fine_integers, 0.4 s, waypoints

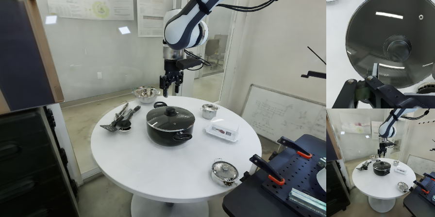R 614 132 232, -1 1 -100, -21 98 1, 77. Camera 45 569 520, 73 -51 -45, -56 -83 2
61371,13205,23162,3291,-31187,-101,7735

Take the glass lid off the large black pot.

60997,13224,14770,3291,-31173,-71,7721
